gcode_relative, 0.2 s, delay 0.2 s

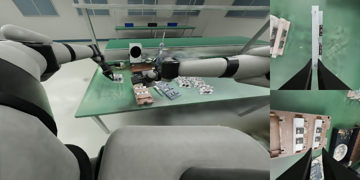R 460 -2 127, 43 25 -87, 83 27 49, 18. L 556 241 94, -13 -32 -94, -94 -25 21, 9. Base. Camera 62 59 475, 70 0 -72, 0 -100 0

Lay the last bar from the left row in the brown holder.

T1 G91 G1 X2.6 Y8.4 Z9.8 A2.2 B-5.6 C1.7 S19.5
T2 G91 G1 X-13.2 Y-14.4 Z6.9 A-0.9 B4.6 C2.5 S0.0
